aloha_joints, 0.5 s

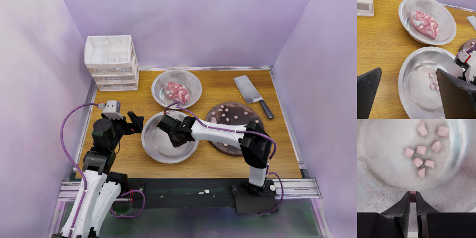R joints 63 108 82 -44 16 34, 206 47 84, 38 18 -91, 44 -90 1, 8. L joints -11 30 36 -19 4 -17, 250 236 247, 93 -25 -25, -17 -94 30, 86. Camera -169 45 965, 50 -1 -87, -1 -100 0
[-0.192, 0.527, 0.624, -0.339, 0.074, -0.299, 1.00, 1.100, 1.889, 1.435, -0.761, 0.275, 0.596, 0.10]

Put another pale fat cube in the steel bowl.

[-0.192, 0.527, 0.624, -0.339, 0.074, -0.299, 1.00, 1.123, 1.911, 1.379, -0.644, 0.277, 0.540, 0.00]
